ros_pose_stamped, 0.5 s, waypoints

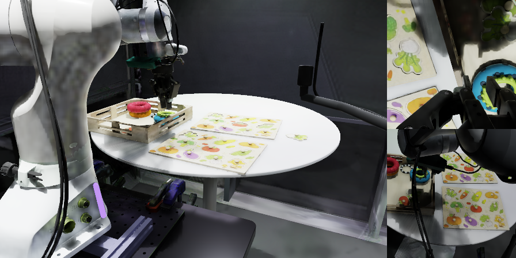R 584 108 87, 3 -5 -100, 34 94 -4, 26. Camera -346 -408 371, 86 38 -33, 40 -92 0
pose: {position: {x: 0.5836, y: 0.1085, z: 0.0873}, orientation: {x: 0.174, y: 0.984, z: -0.024, w: 0.018}}
gripper: {position: 0.0263}

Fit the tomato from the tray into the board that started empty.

pose: {position: {x: 0.5068, y: 0.2066, z: 0.0845}, orientation: {x: 0.015, y: 0.999, z: -0.036, w: 0.030}}
gripper: {position: 0.0259}
